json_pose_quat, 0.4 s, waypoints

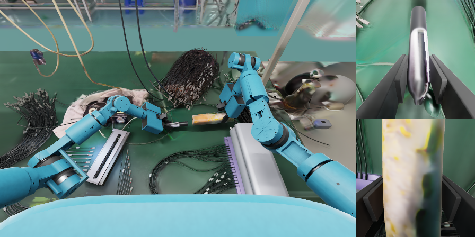R 600 -221 99, -5 21 -98, 99 17 -1, 51. L 575 44 58, 12 -71 -69, -99 -15 -2, 24. Base. Head 0 52. Camera 63 2 762, 62 0 -79, -1 -100 0
{"right": {"position": [0.600, -0.221, 0.099], "rotation": [0.087, -0.640, -0.760, -0.067], "gripper": 0.051}, "left": {"position": [0.575, 0.044, 0.058], "rotation": [0.251, 0.695, -0.601, 0.303], "gripper": 0.024}, "base": [0.000, 0.000, 0.000], "head": [0.000, 0.905]}

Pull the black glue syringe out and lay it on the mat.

{"right": {"position": [0.599, -0.221, 0.099], "rotation": [0.084, -0.641, -0.760, -0.066], "gripper": 0.040}, "left": {"position": [0.592, -0.002, 0.029], "rotation": [0.256, 0.697, -0.598, 0.302], "gripper": 0.016}, "base": [0.000, 0.000, 0.001], "head": [0.000, 0.904]}
